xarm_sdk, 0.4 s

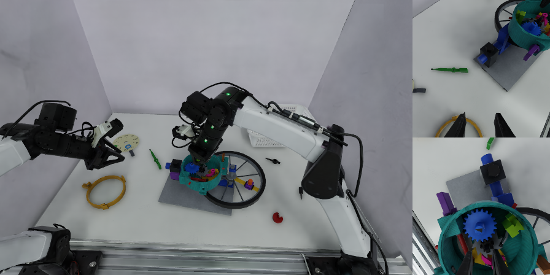R 254 33 196, 14 29 -95, 88 -48 -1, 21. L 248 282 211, 44 -60 -67, -81 -59 -1, 25. Camera -174 11 666, 75 0 -66, 2 -100 2
right.set_servo_cartesian([253.9, 32.5, 196.5, -179.4, -18.6, 61.2])
right.set_gripper_position(191)
left.set_servo_cartesian([247.5, 282.0, 211.3, -179.5, -47.6, -54.5])
left.set_gripper_position(220)

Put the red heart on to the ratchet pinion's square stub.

right.set_servo_cartesian([255.8, 37.6, 209.9, -179.5, -21.3, 61.8])
right.set_gripper_position(189)
left.set_servo_cartesian([247.4, 281.9, 211.1, -179.4, -47.6, -54.7])
left.set_gripper_position(215)
